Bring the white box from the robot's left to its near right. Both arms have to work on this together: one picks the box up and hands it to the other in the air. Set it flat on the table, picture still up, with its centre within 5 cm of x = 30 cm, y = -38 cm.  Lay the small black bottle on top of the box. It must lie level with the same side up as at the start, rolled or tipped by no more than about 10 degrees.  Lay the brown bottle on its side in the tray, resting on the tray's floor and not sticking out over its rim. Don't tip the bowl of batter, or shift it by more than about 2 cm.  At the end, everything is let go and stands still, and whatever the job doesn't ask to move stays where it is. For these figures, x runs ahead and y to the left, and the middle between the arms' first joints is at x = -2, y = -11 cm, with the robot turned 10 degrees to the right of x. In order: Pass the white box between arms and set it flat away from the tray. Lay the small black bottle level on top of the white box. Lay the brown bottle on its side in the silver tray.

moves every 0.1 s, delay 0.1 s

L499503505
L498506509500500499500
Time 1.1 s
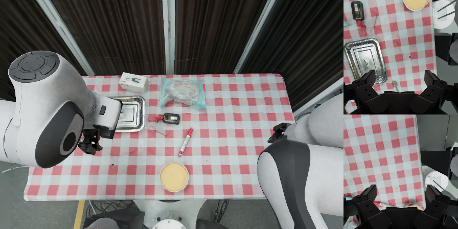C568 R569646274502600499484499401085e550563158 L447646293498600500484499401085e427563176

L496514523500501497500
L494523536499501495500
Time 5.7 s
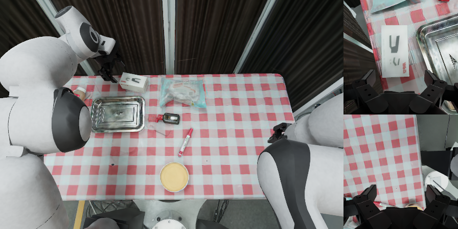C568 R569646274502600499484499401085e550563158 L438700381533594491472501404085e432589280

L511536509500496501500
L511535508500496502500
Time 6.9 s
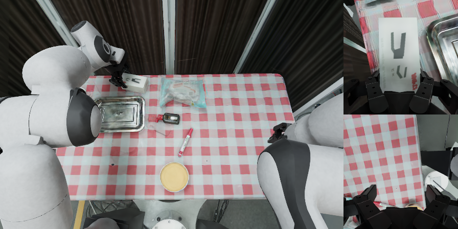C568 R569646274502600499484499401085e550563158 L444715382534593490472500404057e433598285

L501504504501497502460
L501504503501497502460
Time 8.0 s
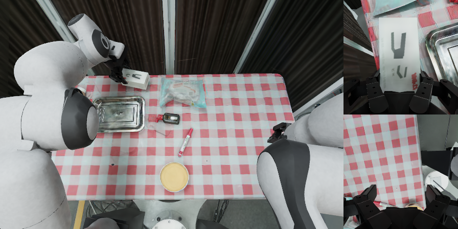C568 R568646275501600500484500401085e551563158 L447705382535593492473502404056e435591280

R451531539501503509500 L553456422499498503490
R441540548500504511500 L555465418500498503490
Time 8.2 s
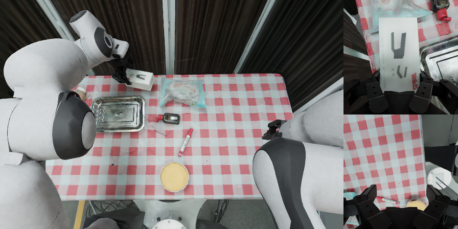C568 R563647278498600502484502401085e551562160 L455697374535593490472500404056e437583274

R435546553499505512500 L554473416501498503490
R433548556498505512500 L552478416501497503490
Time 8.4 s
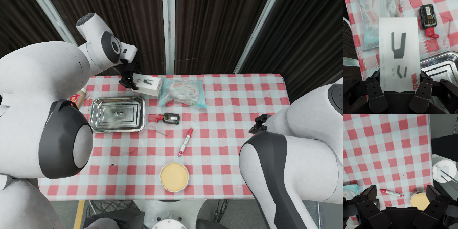C568 R555651285492600505483503402085e553559166 L464693364535593489472500404056e440575267

R433546558498505513500 L551482418501497503490
R433545560499505513500 L551484420502497503490
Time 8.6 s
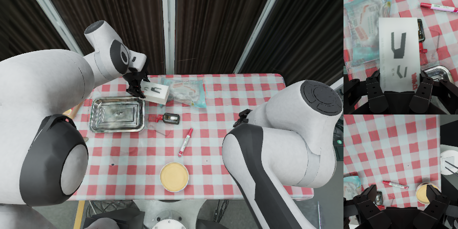C568 R545658292486599506481503402085e554556175 L473691352534593488471499404056e441569259

R435542559499505512500 L550489425502497502490
R437541557499505512500 L549492429502496501490
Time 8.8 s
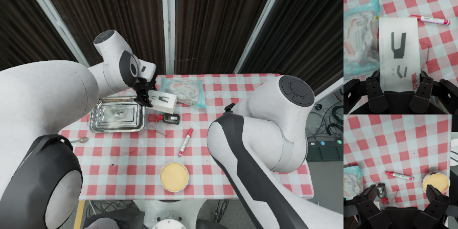C568 R533665302478597507479502402085e554555189 L483690339533594488470498404056e443564250

R445536550499505510500 L536496445502496501490
R453532544500504509500 L524499460503496501490
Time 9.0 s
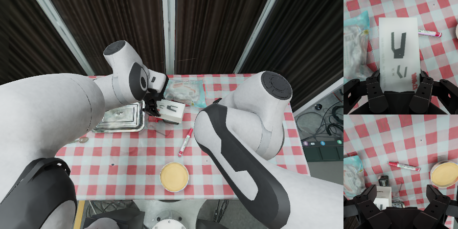C568 R524670309473596508476501403085e553555199 L491690329533593487470498405056e444562245

R466524533500503506500 L510499478503496501490
R476518524500502505500 L502497490503496501490
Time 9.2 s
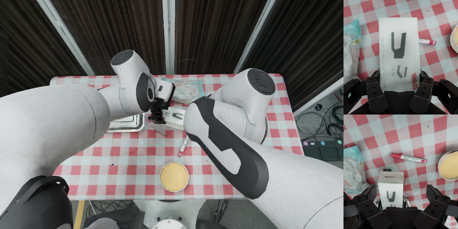C568 R518674314470595509474501403085e552555207 L494691324533594488470498405056e444561243

R486511515500501503500 L499495497502496501490
R492506510 L499492500502496500490
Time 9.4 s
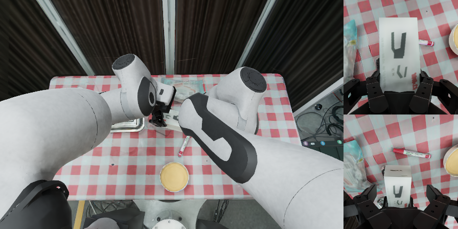C568 R516675316468595509474500404085e552556211 L493692323532594488470498404056e444561242

R495503506 L500492500502496500490
R495503505 L500492500502496500490
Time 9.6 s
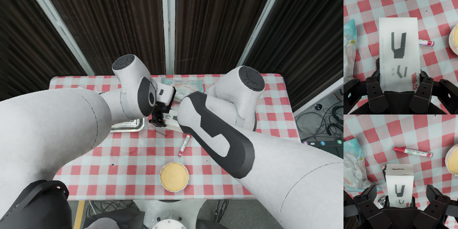C568 R516675317468594509474500404085e552556211 L493692323533594488471498404056e444561242

R496504504 L500492500502496500490
R496504503 L500492499502497500490
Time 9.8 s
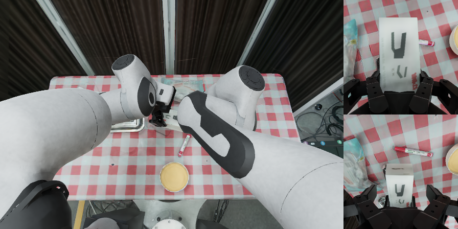C568 R516675317468594509474500404085e552556211 L493692324533594489472498404056e444561242

R496505503 L500493498
R497504503 L500496497
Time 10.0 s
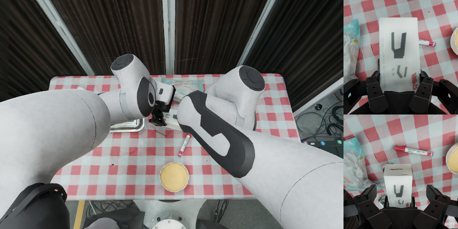C568 R515675317468594509473500404085e552556212 L493691324533594490473499404056e444560241

R498504503 L501498498
R499502502
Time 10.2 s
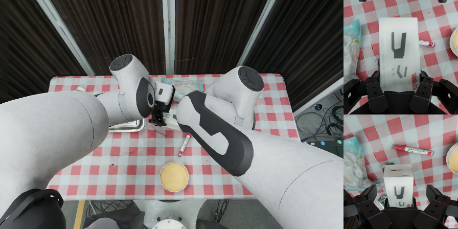C568 R515676317467594509474500404085e552557213 L493689323533594491474500403056e444560239

L501502501
L500502502
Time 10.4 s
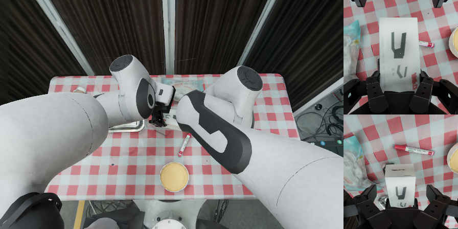C568 R515677318467594509474500404085e551557213 L493689323533594491474500403056e444559239

L500502502
R501499499 L500502502
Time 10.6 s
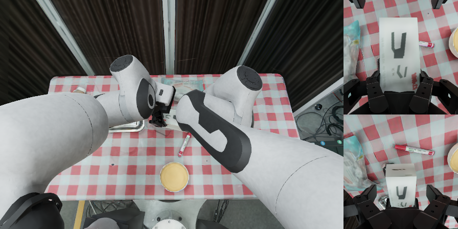C568 R515677318467594509474500404085e551557213 L493689323533594491474500403056e444559239

R501499499 L500502502
R501499499 L501502502
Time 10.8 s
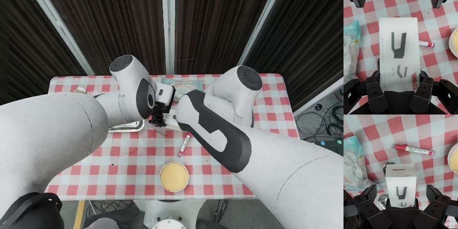C568 R515677318467594509474500404085e551557213 L493689323533594491474500403056e444559239

R501499499 L501502502
R501499499 L501502502
R501499499 L501502502
R497506501500499500500 L501502502
R492512503500497500500 L501502502
R488522504500497500500 L501502502
R485530505500497500500 L501502502
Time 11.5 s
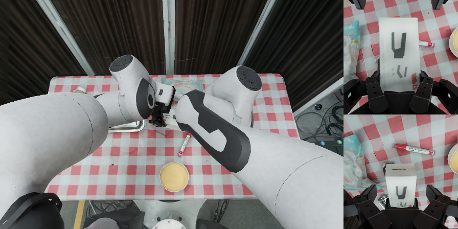C568 R513678318467594509475500403085e551557215 L493689323533594491474500403056e444559239

R485535506 L501502502
R486536506 L501502502
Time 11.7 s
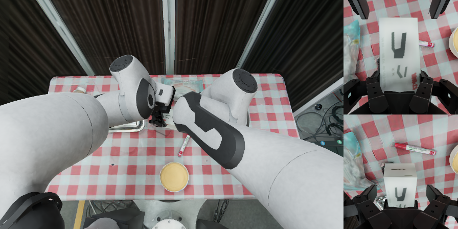C568 R512681318467594509476501403085e551558217 L493690323533594491474500403056e444559239

R488530507 L500501502
R490523506
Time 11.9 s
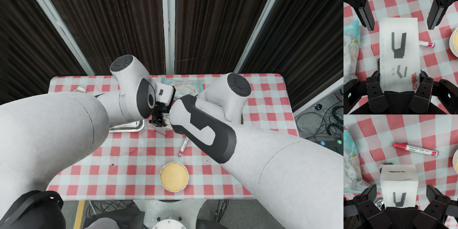C568 R511686318467594508477500403085e550559220 L493690323533594491474500403056e444560240

R492514506
R494508505
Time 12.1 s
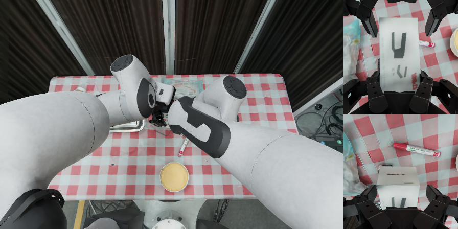C568 R510689319467594508477500403085e549560223 L493690323533594491474500403056e444560240

R495503504500500500460
R496501503500500500460
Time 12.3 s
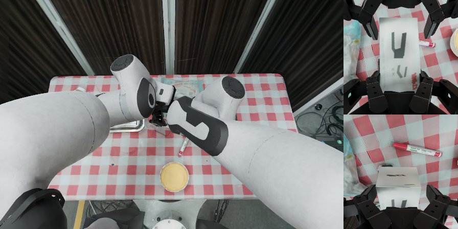C568 R509690319467594508477500403085e549561225 L494690323533594491474500403056e444560240

R496501502500500500460
R496501500499499500460
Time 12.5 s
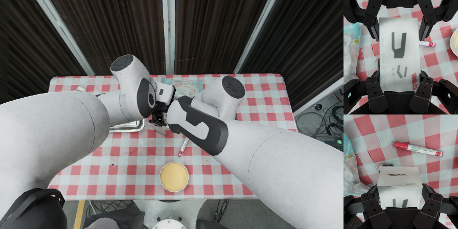C568 R509690320467594509477501403063e549561225 L493690323533594491474500403056e444560240

R496502498499499500460 L501498499
R496502497499499500460 L501498499
